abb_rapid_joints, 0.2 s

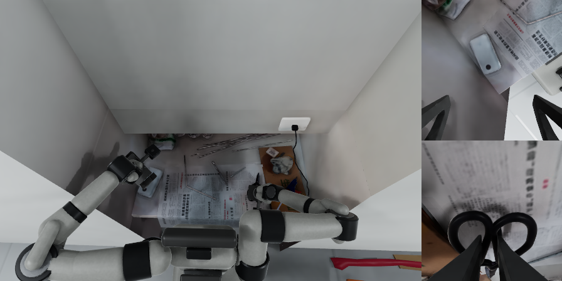R joints -54 78 -90 -122 -74 -14 -40, 293 -235 44, 26 -3 -97, 13 99 0, 17. L joints -103 93 -81 -138 74 71 -13, 277 253 344, 31 0 -95, -63 -75 -21, 89. Camera -90 -43 1241, 50 3 -87, 3 -100 -2
T_ROB_R: MoveAbsJ [-54.0,77.5,-90.2,-121.6,-73.9,-14.2,-40.3], vmax, fine, tool0;
T_ROB_R: g_MoveTo 16.6;
T_ROB_L: MoveAbsJ [-102.9,93.3,-81.3,-137.6,74.3,70.6,-13.1], vmax, fine, tool0;
T_ROB_L: g_MoveTo 89.1;

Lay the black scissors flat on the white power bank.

T_ROB_R: MoveAbsJ [-54.6,74.0,-90.1,-126.5,-70.0,-9.9,-48.4], vmax, fine, tool0;
T_ROB_R: g_MoveTo 0.0;
